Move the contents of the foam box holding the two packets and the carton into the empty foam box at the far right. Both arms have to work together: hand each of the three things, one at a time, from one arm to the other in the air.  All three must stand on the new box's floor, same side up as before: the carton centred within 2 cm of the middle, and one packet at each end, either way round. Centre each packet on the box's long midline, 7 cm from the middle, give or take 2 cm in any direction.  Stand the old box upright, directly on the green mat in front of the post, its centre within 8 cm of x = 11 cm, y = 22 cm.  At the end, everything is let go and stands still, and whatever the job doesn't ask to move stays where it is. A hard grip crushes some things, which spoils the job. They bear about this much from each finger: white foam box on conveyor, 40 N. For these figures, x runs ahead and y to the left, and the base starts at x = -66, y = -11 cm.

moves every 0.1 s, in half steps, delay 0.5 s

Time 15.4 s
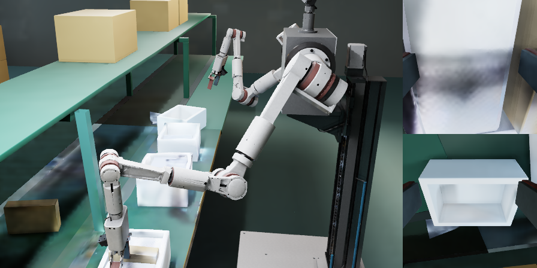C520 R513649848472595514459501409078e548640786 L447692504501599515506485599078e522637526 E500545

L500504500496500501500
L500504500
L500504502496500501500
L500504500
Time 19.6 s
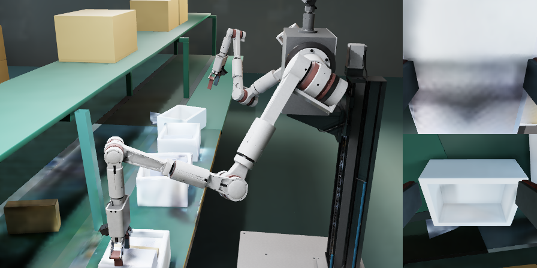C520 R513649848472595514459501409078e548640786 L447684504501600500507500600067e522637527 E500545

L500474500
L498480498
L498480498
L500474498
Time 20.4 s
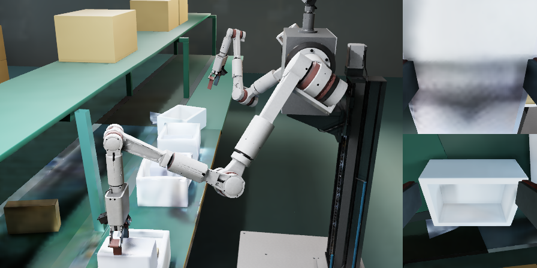C520 R513649848472595514459501409078e548640786 L447676504501600500507500600067e520635527 E500545

L498480498
L500472498
L498480498
L498492498
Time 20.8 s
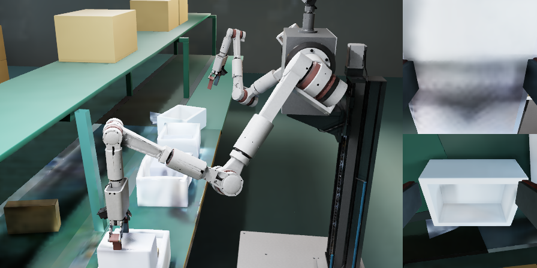C520 R513649848472595514459501409078e548640786 L447672504501600500507500600067e518633526 E500545

hold
hold
hold
hold
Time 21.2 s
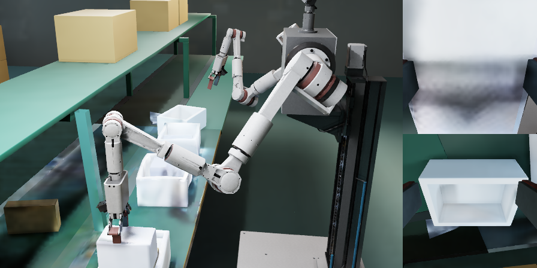C520 R513649848472595514459501409078e548640786 L447668503501600500507500600067e517632526 E500545

L499500504e500502500
L494498513500496502490e498500502
L487496526502492502490e495498505
L483496541504490499490e491494507
L481494553504486499490e489494508
L478492563506484499490e487492510
L477490572506484499490e484490512
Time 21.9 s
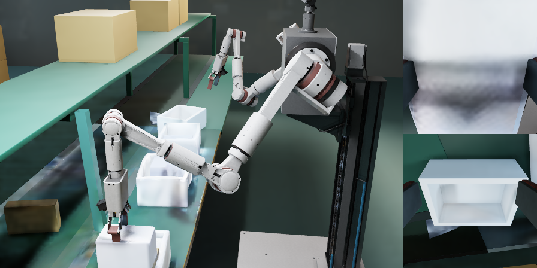C520 R513649848472595514459501409078e548640786 L446667504500600500505500600067e517631526 E500545

L476488578506480499490e484490514
L479488584506480497490e482488515
L484488589505480495490e482488515
L486488591505478495490e482488515
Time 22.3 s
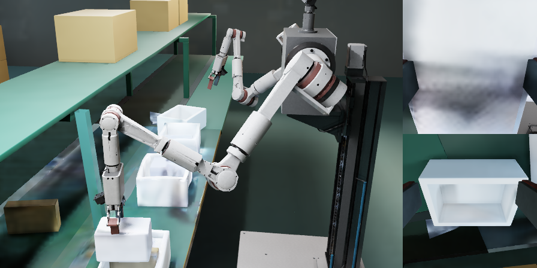C520 R513649848472595514459501409078e548640786 L442666517500600504492496600067e514630528 E500545

L492486590505478495490e482488517
L496486589505478493490e482486517
L500488587503478492490e480484517
L505488580501480492490e482486515
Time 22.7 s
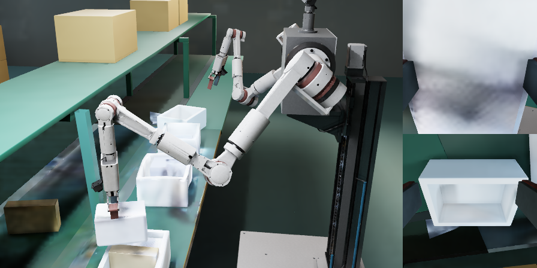C520 R513649848472595514459501409078e548640786 L437663535502600508475492596067e511627531 E500545

L508488576501480492490e484488514
L509488567501482492490e486488514
L510490559501486492490e487488512
L509492549499486494490e489490510
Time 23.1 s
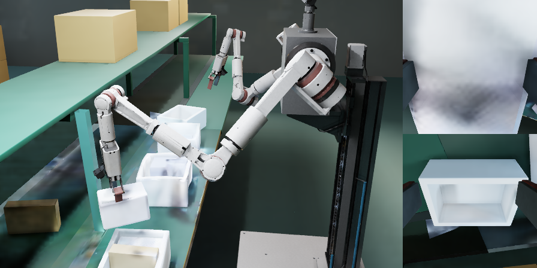C520 R513649848472595514459501409078e548640786 L437661554505599512457491590067e507624534 E500545

L509494539499488496490e493494509
L508496527499492496490e495496507
L504498516e497496505
L501500506e498498500
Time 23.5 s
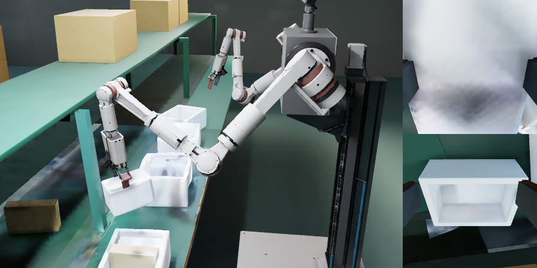C520 R513649848472595514459501409078e548640786 L439659567509599513446494584067e504622537 E500545

hold
hold
hold
hold
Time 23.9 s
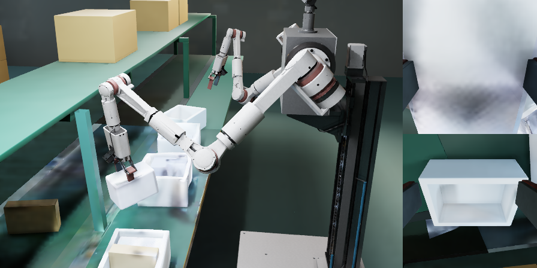C520 R513649848472595514459501409078e548640786 L440658574511599513440496580067e503621538 E500545

L499500508e499500504
L500502528502496498490e496502515
L501506554502490498490e494504527
L503508582502488498490e491506540
L504506606502486498490e487504552
L509504626502484498490e486502562
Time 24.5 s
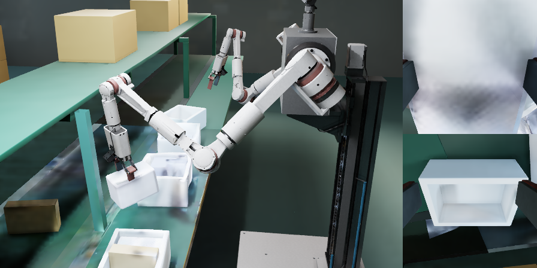C520 R513649848472595514459501409078e548640786 L440658575511598514439496579067e502621540 E500545

L517502641503482495490e487502570
L525498652503480495490e488500576
L532492661503480495490e491498582
L542490662503480495490e493496586
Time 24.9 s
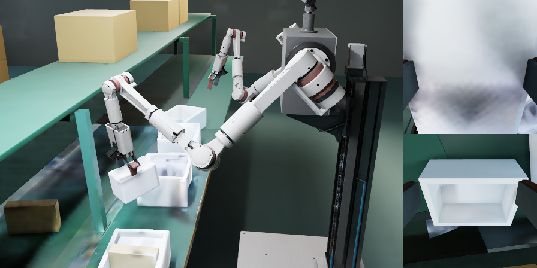C520 R513649848472595514459501409078e548640786 L440659591511598516432496573067e500622547 E500545

L548484661503480495490e495492585
L555480656503480495490e497488585
L558476647503482495490e501488581
L561474635503484495490e504486576
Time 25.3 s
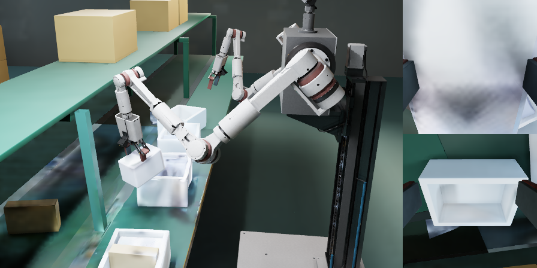C520 R513649848472595514459501409078e548640786 L446659627511597520419497558067e498621565 E500545

L561474619504484497490e505486568
L556476601504486497490e506488558
L547480580502490498490e506486548
L536484558502494498490e505488536
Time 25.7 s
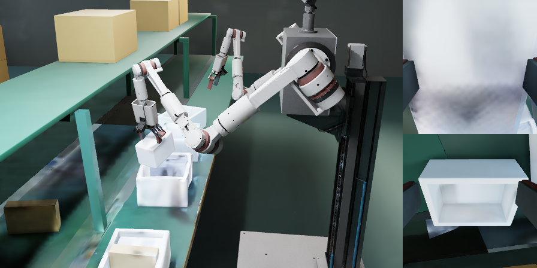C520 R513649848472595514459501409078e548640786 L456655657511596524411499546067e498620580 E500545

L521490534e503494520
L508496511e501498508
hold
hold
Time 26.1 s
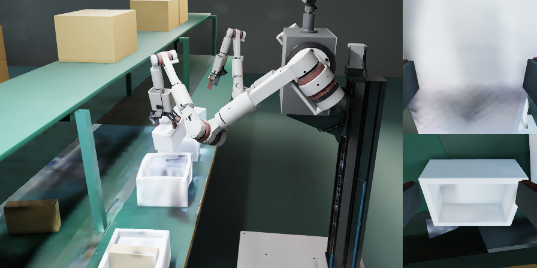C520 R513649848472595514459501409078e548640786 L467650679510596527406500535067e498618592 E500545

hold
hold
R486498490500496502500e497500494
R452494462500486502500e488498484
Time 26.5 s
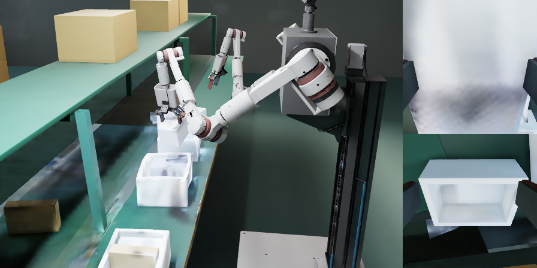C520 R513649848472595514459501409078e547640785 L470649683510595528406500534067e499616596 E500545

R413488425498472502500e476492471
R379482383498456502500e466488458
R359474344499446504500e460484447
R353468304499438504500e455478436
R363464271500430500500e452474428
R383460244502426498500e453468424
R411460230506426497500e454464420
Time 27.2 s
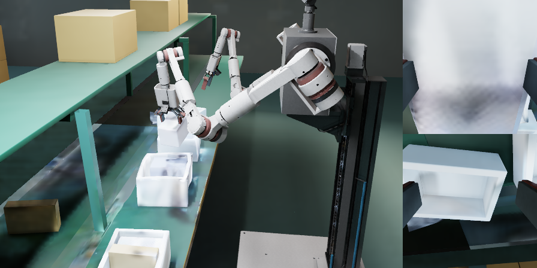C520 R497647834468595507478500402078e543639779 L470649684510595528406500535067e499616596 E500545

R446464229507426495500e460462419
R481474238511428490500e464460420
R509482262513434490500e471460423
R529488294515442490500e476462429
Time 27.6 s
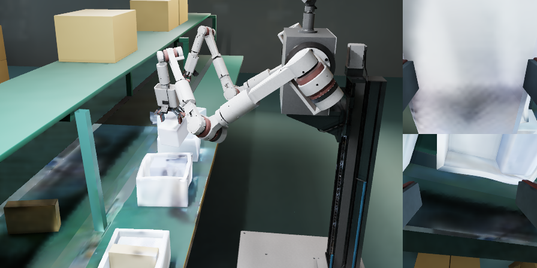C520 R467639786468594490529499404078e534633765 L470649684510595528406500535067e499616596 E500545

R542496328517450490500e481464436
R547500362517458492500e486468445
R544504397517466492500e490474457
R533506433513476494500e494480469
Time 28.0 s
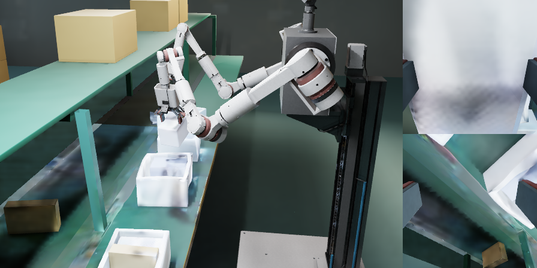C520 R462634724484597483577502437078e526625748 L470649684510595528406500535067e499616596 E500545

R519504463508488497500e497490482
R506502487e499496494
hold
hold
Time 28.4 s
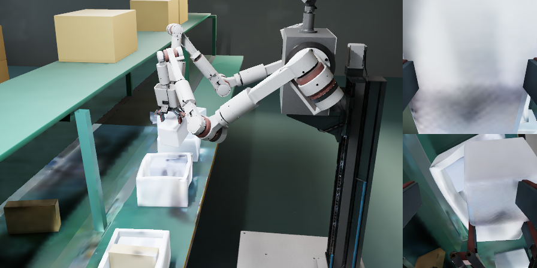C520 R471634698495599491592501461078e523619738 L470649684510595528406500535067e499616596 E500545

hold
hold
R500508498
R500518498
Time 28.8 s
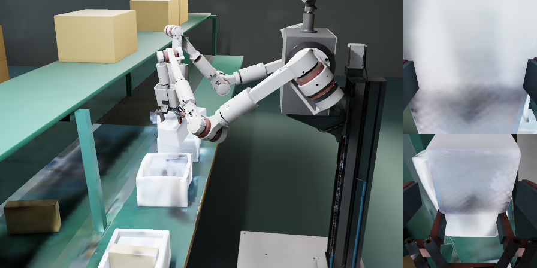C520 R473634694496600494594501466078e523617735 L470649684510595528406500535067e499616596 E500545

R500520498
R500518500
R500516500
R500516498
R500514498
R500512500
R502510500
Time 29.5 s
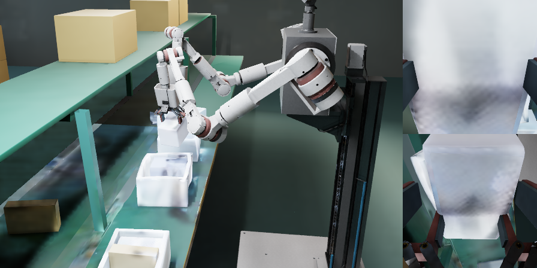C520 R473637693497600494594501466078e523618735 L470649684510595528406500535067e499616596 E500545

R500510498
R500508498
R500508500
R500508500
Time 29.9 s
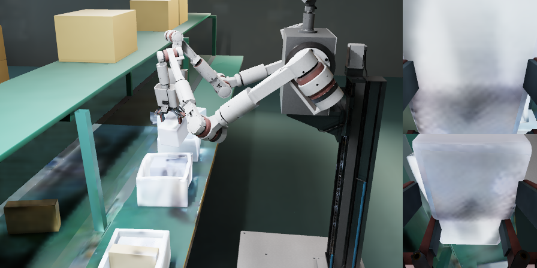C520 R473640692497600494594501466078e524620734 L470649684510595528406500535067e499616596 E500545

R500506500
R500506500
R500506500
R500506500
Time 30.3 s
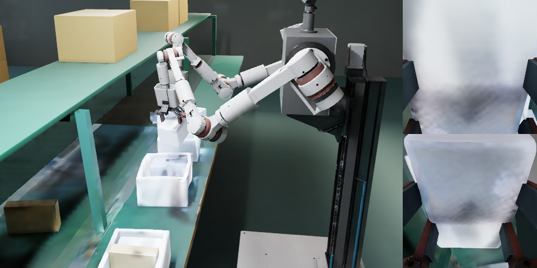C520 R473642692497600494594501466078e525621734 L470649684510595528406500535067e499616596 E500545

R500504500
R500504500
R500506500
R500504500
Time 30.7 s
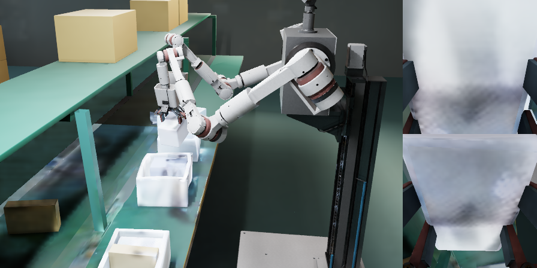C520 R473643691497600494594501466078e526622734 L470649684510595528406500535067e499616596 E500545

R500504500
R500504500
R500504500
R500506500
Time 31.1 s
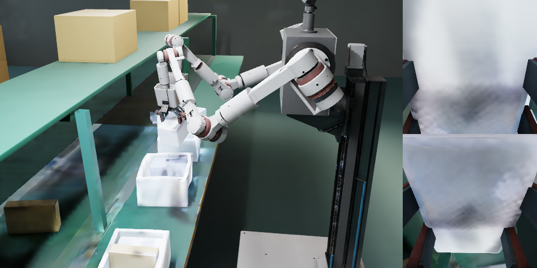C520 R473644691497600494594501466078e526623734 L470649684510595528406500535067e499616596 E500545

R500504500
R500502500500500500460
R500502502500500500460
R500502502500498500460
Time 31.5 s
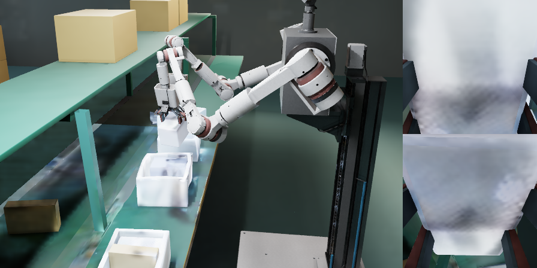C520 R473645691497600494594501466078e526623734 L470649684510595528406500535067e499616596 E500545

R500500500500498500460
R500500500500500500460
R500500500500500500460
hold
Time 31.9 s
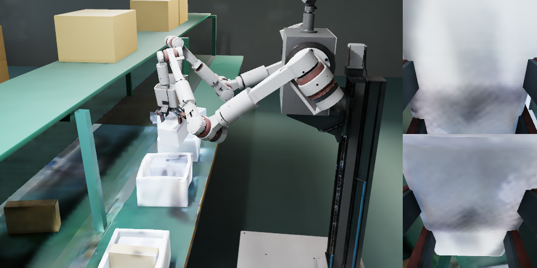C520 R473645691496600493594502466067e526624734 L470649683510596528406500535067e499617596 E500545

hold
hold
hold
L500500502500498500514
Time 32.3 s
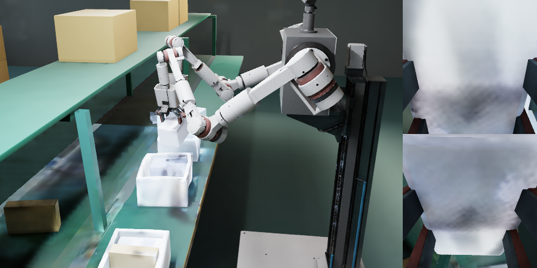C520 R473645691496600493594502466067e526624735 L470649684510595528406500534067e499617596 E500545

L500500500500498500512
L500500500500500500511
hold
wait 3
L499490494
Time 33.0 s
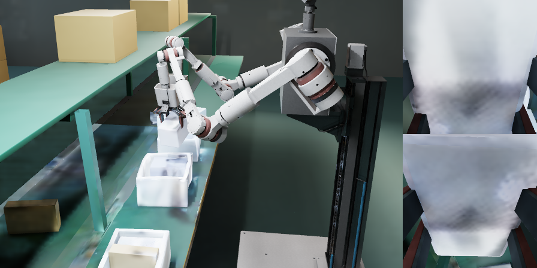C520 R473646691497600494594501466067e527624735 L470649684510595529406500534078e499617596 E500545

L497480490
L495476491
L495474491e481474482
L497482492e481476478
L494484489
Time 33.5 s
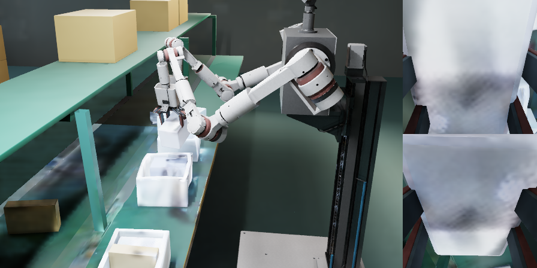C520 R473647691497600494594501466067e527624734 L470647684510595528406500534078e498615596 E500545

L495478491
L497474490
L496474488
L495484493
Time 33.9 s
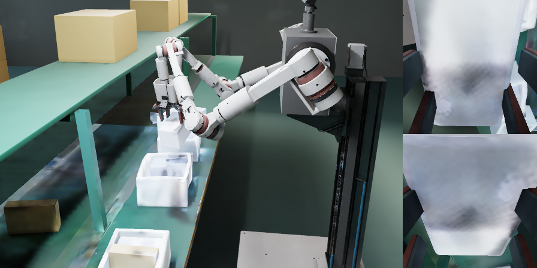C520 R473647691497600494594501466067e527624734 L469643682510595529406499534078e496612594 E500545

L498494498e493488491
Le495492493
hold
hold
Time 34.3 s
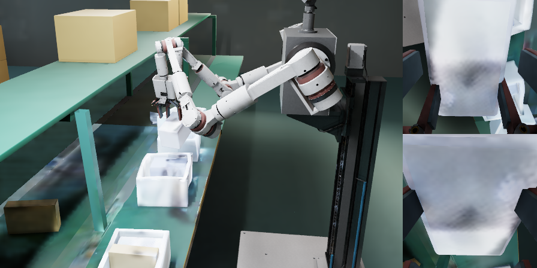C520 R473647691497600494594501466067e527624734 L469638680510595528406500534078e494610593 E500545

hold
hold
hold
R493500507498502500490e501502504
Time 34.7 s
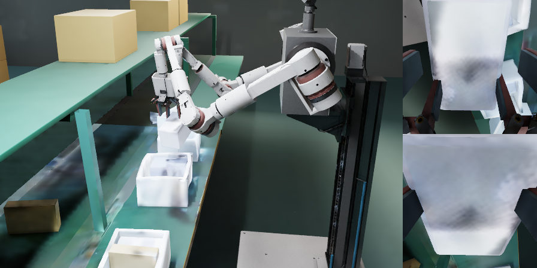C520 R473647691497600494594501466067e527624735 L469637679510595529406500534078e493608592 E500545

R474498528494510503490e500504514
R451496557491522505490e500506528
R430496593487534508490e500508540
R415496629485542510490e501510552
R412500668485550510490e503510562
R416504706486558512490e506512572
R431510742486564512490e511512579
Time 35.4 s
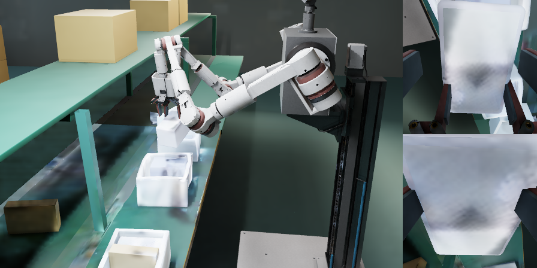C520 R468646697494599490591501459067e527625738 L468637679510595529406500534078e493608592 E500545

R453516773489568512490e514510585
R482524793491568511490e518508586
R518530806493568509490e523508590
R556536801497568505490e526504587
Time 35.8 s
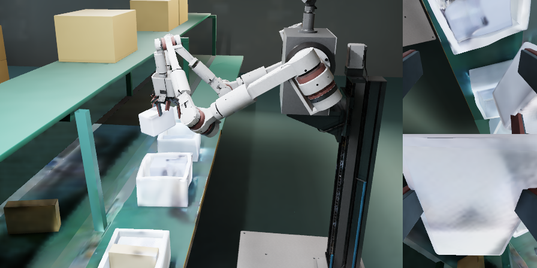C520 R447646739478596484565502424067e528627753 L468637679510595529406500534078e493608592 E500545

R585538789498566502490e528502585
R607538764498560502490e531502578
R621538730498554502490e532500570
R621534689500546500490e530500558
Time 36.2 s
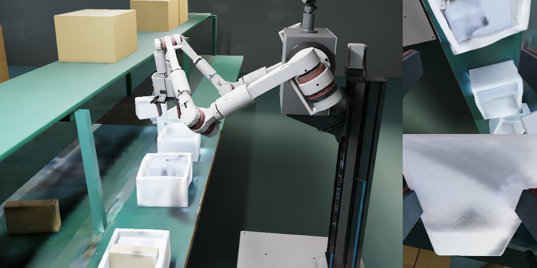C520 R443650795465594492524501403067e531629768 L468637679510595529406500534078e494608591 E500545

R609528646500536500490e525498549
R585520603500526500490e519498536
R552512557500516498490e511498521
R519504520e503498508
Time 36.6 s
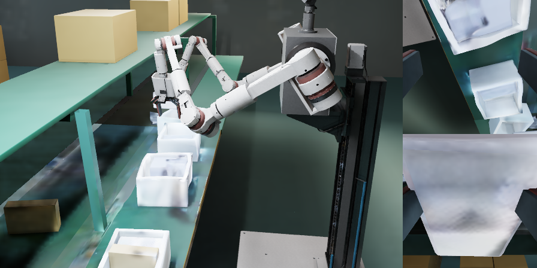C520 R465659852464593509478501402067e537629784 L468637679510595529406500534078e493608592 E500545

R503502504
hold
hold
hold
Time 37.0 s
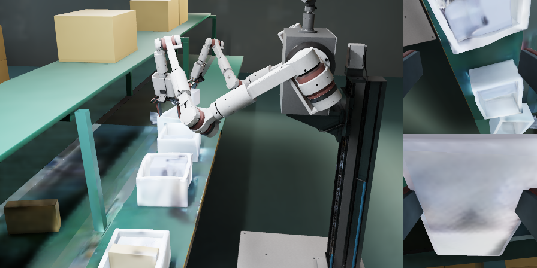C520 R484663877468593516458501409067e541629793 L469637680510595529406500535078e493608592 E500545

L498502498e500502498
L493506491e501504494
L487512482500504500500e500510486
L482518470502508502500e501514478
L476524461503510504500e502520469
L471530450503512504500e503522463
L467532442503514504500e504524459
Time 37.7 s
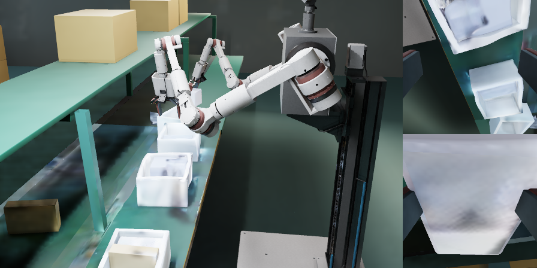C520 R484663877468593516458501409067e542629793 L468637679510595529406500534078e493609591 E500545

L466538434503516504500e505526453
L465542424503516504500e507528447
L464546414501516506500e510530442
L462548406501520506500e514530439
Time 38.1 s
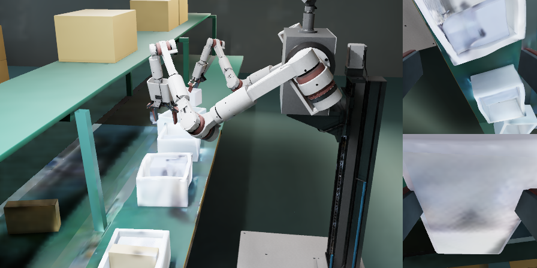C520 R484663877468593516458501409067e542629793 L463642671510595529409497542078e494612585 E500545

L465550398501520506500e515530435
L466550392501520508500e520530428
L469552383499522510500e524530426
L474550376497524510500e526528428
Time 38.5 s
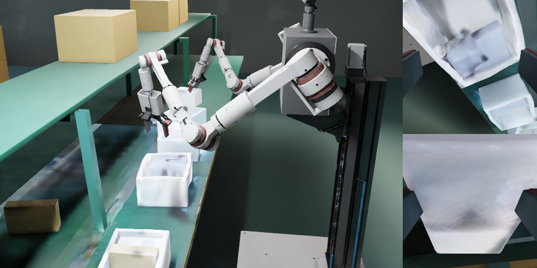C520 R484663877468593516458501409067e542629793 L454652652511595529418492556078e496619572 E500545

L478550372497524508500e528524425
L481546369497524508500e532520425
L487542365495524511500e534518424
L491538364495526511500e536514426
